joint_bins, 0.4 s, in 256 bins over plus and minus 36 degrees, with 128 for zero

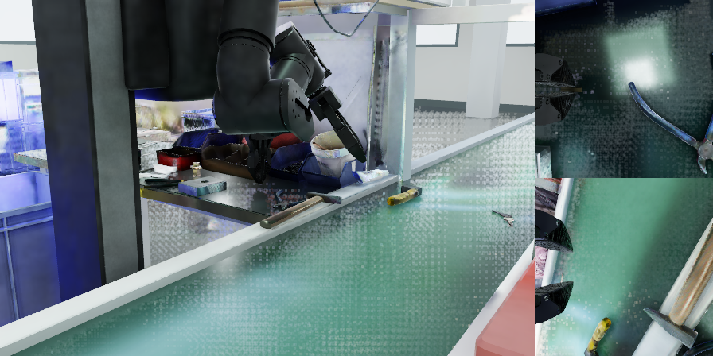R joints 26 -15 11 -145 114 -19 102, 270 -289 150, 32 -50 -81, 86 51 3, 38. L joints -62 27 -96 -106 -5 71 -59, 368 70 25, -1 0 -100, -98 20 1, 5. Camera -711 -795 364, 77 60 -24, 61 -79 0

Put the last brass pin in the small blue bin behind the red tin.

128 128 128 128 128 128 128 108 127 129 128 125 128 130 127 0
